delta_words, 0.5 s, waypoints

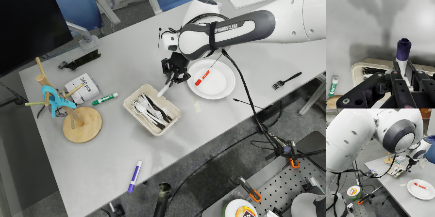R 25 735 491, -30 92 -24, 78 9 -63, 16. Camera 827, 0 89 45, 100 0 0

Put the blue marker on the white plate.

R right 182 down 6 away 67 tipnear 3 cw 1 tipright 4 close 16
